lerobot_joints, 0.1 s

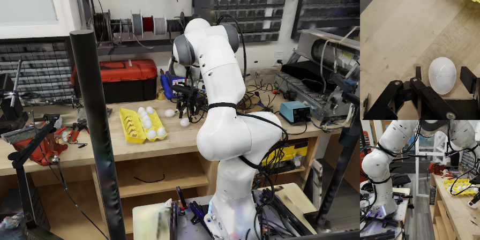R joints 11 41 -17 -94 28 116 29, 617 19 48, -23 24 -94, 75 66 -2, 62. Camera -585 289 772, 84 -17 -51, -20 -98 0
{"j1.pos": 11.4, "j2.pos": 40.7, "j3.pos": -16.9, "j4.pos": -94.2, "j5.pos": 27.7, "j6.pos": 116.4, "j7.pos": 29.3, "grip.pos": 71}

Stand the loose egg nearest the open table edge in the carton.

{"j1.pos": 11.2, "j2.pos": 42.2, "j3.pos": -16.4, "j4.pos": -94.2, "j5.pos": 28.6, "j6.pos": 119.1, "j7.pos": 28.4, "grip.pos": 70}
